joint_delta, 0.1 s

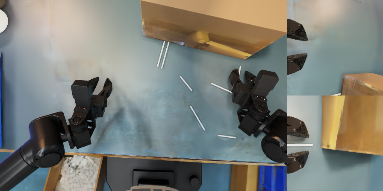R joints 1 -59 33 -116 -80 13 -50, 438 -326 32, 67 -15 -72, -21 -98 1, 31. L joints 2 55 -31 -132 78 30 57, 394 192 80, 69 -6 -72, -9 -100 0, 29. Camera 298 -3 871, 5 5 -100, 2 -100 -5

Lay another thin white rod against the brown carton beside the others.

R501500499504500498504501 L513505502496491487498501
